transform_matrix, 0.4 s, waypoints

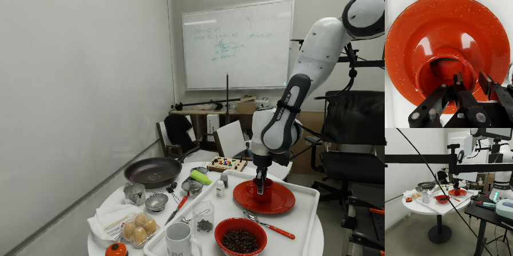R 509 -107 76, 0 0 -100, -8 100 0, 35. Camera 318 734 583, 50 -82 -27, -86 -51 -5
matrix: -0.997 -0.078 0.000 0.509 -0.078 0.997 0.001 -0.107 0.000 0.001 -1.000 0.076; gripper: 0.035

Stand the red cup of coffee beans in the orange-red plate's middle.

matrix: -0.997 -0.077 -0.001 0.507 -0.077 0.997 0.001 -0.106 0.001 0.001 -1.000 0.157; gripper: 0.078
